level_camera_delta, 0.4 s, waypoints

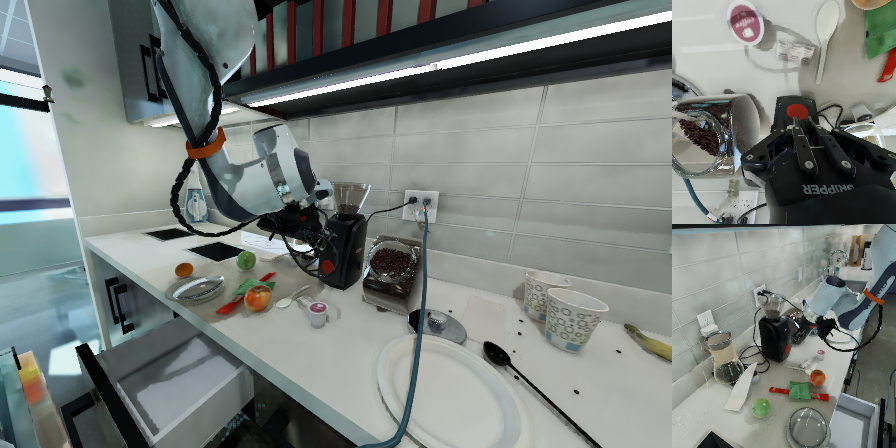R -41 211 592, 28 87 40, -82 0 57, 15. Camera 355, 1 21 98, 100 -4 0

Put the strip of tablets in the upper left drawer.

R498508493498501501499
